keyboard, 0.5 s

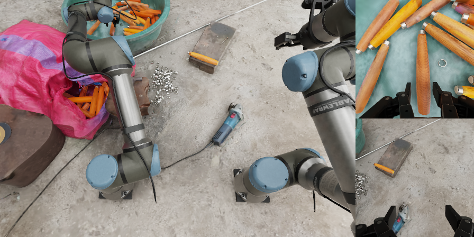R 375 543 545, 0 87 50, 100 1 -2, 88. L -414 917 1112, -9 95 29, 100 9 -1, 42. Camera 977, -1 89 45, 100 1 0

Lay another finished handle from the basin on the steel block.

L> f24 x5
